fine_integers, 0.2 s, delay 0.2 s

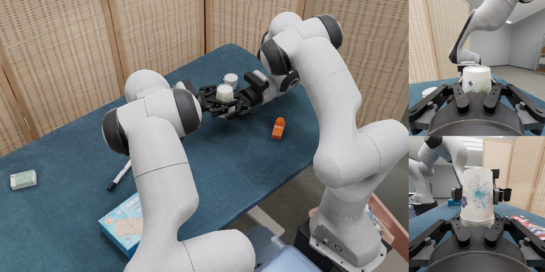R 536 -253 81, 3 100 0, 100 -3 1, 71. L 531 -285 135, -30 -95 0, -95 30 0, 60. Camera -332 454 1088, 57 -41 -71, -59 -80 -1
53639,-25296,8052,-12311,-11992,-12401,7061,53059,-28499,13504,9818,-13344,9814,5966

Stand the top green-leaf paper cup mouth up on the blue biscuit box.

53663,-25329,8049,-12320,-12001,-12404,7063,52956,-28473,17430,9833,-13325,9804,5927
